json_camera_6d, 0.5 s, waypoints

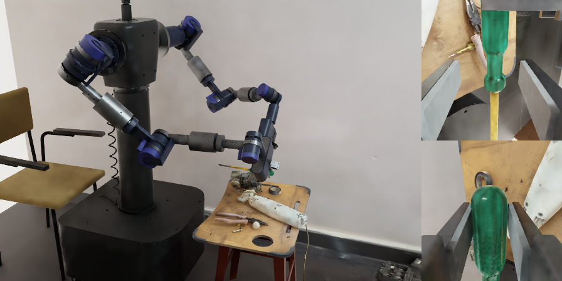R 238 132 1807, 28 47 84, -28 87 -40, 23. L 208 91 1848, -27 90 -34, -30 -42 -86, 41. Camera 937, 0 -94 -34
{"right": {"position": [0.238, 0.132, 1.807], "rotation": [0.918, 0.121, -0.378, -0.279, 0.874, -0.398], "gripper": 0.023}, "left": {"position": [0.208, 0.091, 1.848], "rotation": [0.916, 0.130, -0.378, -0.295, -0.418, -0.859], "gripper": 0.041}}

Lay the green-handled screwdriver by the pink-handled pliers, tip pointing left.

{"right": {"position": [0.150, 0.160, 1.777], "rotation": [0.626, 0.380, -0.681, -0.707, 0.645, -0.290], "gripper": 0.010}, "left": {"position": [0.228, 0.001, 1.931], "rotation": [0.917, 0.136, -0.376, -0.333, -0.261, -0.906], "gripper": 0.040}}
